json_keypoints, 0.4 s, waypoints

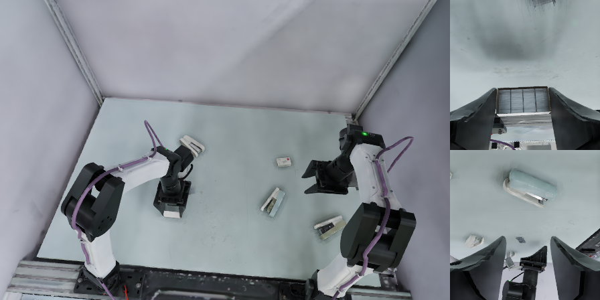R 314 -283 159, 0 21 -98, -100 -5 -1, 49. L 232 153 36, -14 -1 -99, -2 -100 1, 55. Camera -84 -28 938, 54 2 -84, 7 -100 2
{"right": {"points": [313.9, -308.1, 276.0, 348.1, -281.5, 158.9, 278.9, -285.1, 158.3]}, "left": {"points": [248.6, 154.1, 155.2, 231.6, 115.8, 36.6, 233.0, 190.7, 35.9]}}

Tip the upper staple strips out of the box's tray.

{"right": {"points": [313.5, -308.1, 275.8, 348.2, -281.3, 158.7, 278.3, -285.1, 158.1]}, "left": {"points": [239.1, 161.1, 139.2, 221.1, 123.1, 21.1, 227.1, 195.8, 19.3]}}
